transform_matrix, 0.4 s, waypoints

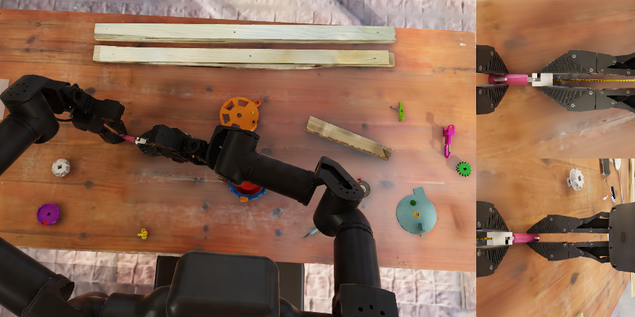R 424 269 24, 18 78 -60, 97 -22 0, 17. L 440 345 20, -6 -25 -97, -98 21 0, 13. Camera 141 -22 1122, 22 2 -97, 7 -100 0
right matrix: 0.133 0.975 0.180 0.424 0.588 -0.224 0.777 0.269 0.798 0.002 -0.603 0.024; gripper: 0.017
left matrix: -0.201 -0.978 -0.056 0.440 -0.945 0.208 -0.253 0.345 0.259 0.002 -0.966 0.020; gripper: 0.013

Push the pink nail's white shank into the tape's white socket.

right matrix: 0.133 0.975 0.180 0.423 0.588 -0.223 0.778 0.269 0.798 0.002 -0.603 0.024; gripper: 0.000
left matrix: -0.201 -0.978 -0.057 0.438 -0.945 0.209 -0.253 0.339 0.260 0.003 -0.966 0.020; gripper: 0.000
